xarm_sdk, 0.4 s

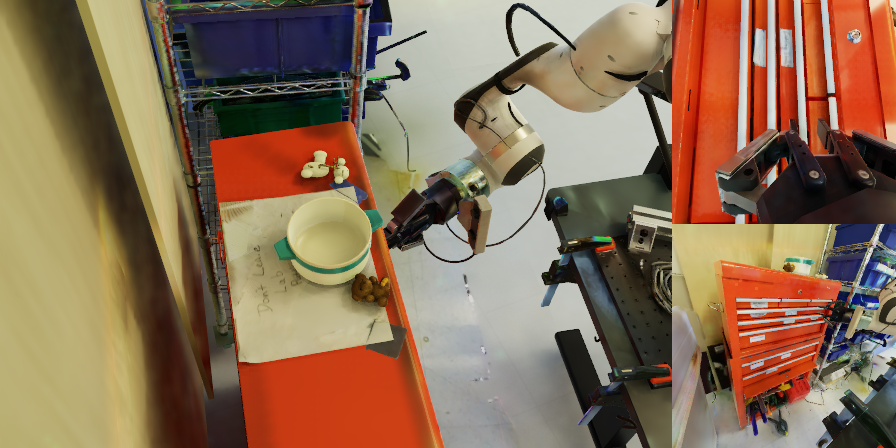R 709 -120 178, 85 53 -4, 5 -1 100, 31. Camera 877 632 1296, -7 -58 -81, -99 11 0
arm.set_servo_cartesian([709.5, -119.9, 178.0, 92.2, -2.2, 121.6])
arm.set_gripper_position(299)

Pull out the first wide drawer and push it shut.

arm.set_servo_cartesian([727.5, -117.0, 177.9, 93.7, -2.0, 121.3])
